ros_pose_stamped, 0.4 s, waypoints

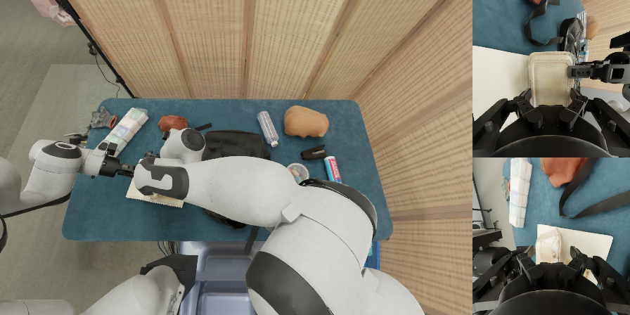R 445 307 109, 1 58 -82, -2 -82 -58, 82. L 400 357 96, -1 -81 -59, -3 -59 81, 85. Camera 224 -11 835, 36 2 -93, 8 -100 1
right_pose: {position: {x: 0.4451, y: 0.3067, z: 0.1089}, orientation: {x: -0.953, y: 0.012, z: -0.003, w: 0.303}}
right_gripper: {position: 0.0820}
left_pose: {position: {x: 0.4000, y: 0.3572, z: 0.0965}, orientation: {x: 0.892, y: -0.018, z: 0.001, w: 0.452}}
left_gripper: {position: 0.0850}

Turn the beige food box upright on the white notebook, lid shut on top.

right_pose: {position: {x: 0.4435, y: 0.3056, z: 0.1093}, orientation: {x: -0.953, y: 0.011, z: -0.004, w: 0.301}}
right_gripper: {position: 0.0556}
left_pose: {position: {x: 0.4000, y: 0.3572, z: 0.0965}, orientation: {x: 0.892, y: -0.018, z: 0.002, w: 0.451}}
